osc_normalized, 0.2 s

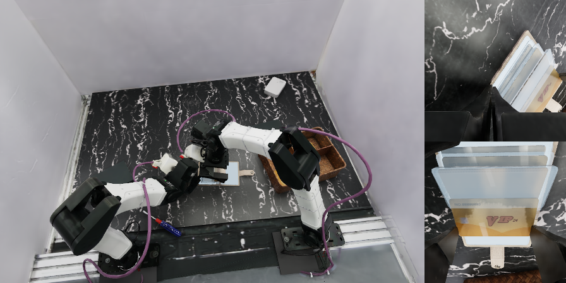R 270 -30 35, -2 15 -99, 99 -13 -5, 85. L 252 67 18, 63 -19 -76, 49 -67 57, 0. Camera -143 26 891, 54 -4 -84, -10 -99 -2

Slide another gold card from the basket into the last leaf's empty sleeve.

[0.007, 0.026, 0.001, 0.099, -0.009, 0.014, -0.79, 0.004, 0.000, 0.000, -0.011, 0.011, 0.000, 1.00]
